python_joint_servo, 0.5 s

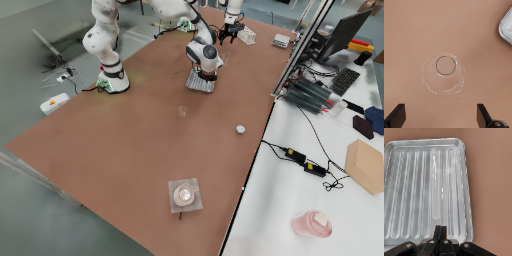R joints 18 25 1 -115 43 133 -118, 535 -241 94, -14 48 -87, 96 26 0, 4. L joints -69 25 33 -109 -16 128 12, 500 153 162, 0 1 -100, -62 -78 -1, 86. Camera 854 -1157 853, -23 55 -81, 88 47 7
right.servo_j([0.312, 0.436, 0.016, -2.015, 0.743, 2.317, -2.059])
right.gripper.move(0.004)
left.servo_j([-1.210, 0.434, 0.582, -1.895, -0.279, 2.233, 0.204])
left.gripper.move(0.086)

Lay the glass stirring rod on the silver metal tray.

right.servo_j([0.314, 0.449, 0.025, -2.008, 0.756, 2.324, -2.067])
right.gripper.move(0.000)
left.servo_j([-1.209, 0.437, 0.580, -1.896, -0.284, 2.242, 0.205])
left.gripper.move(0.087)
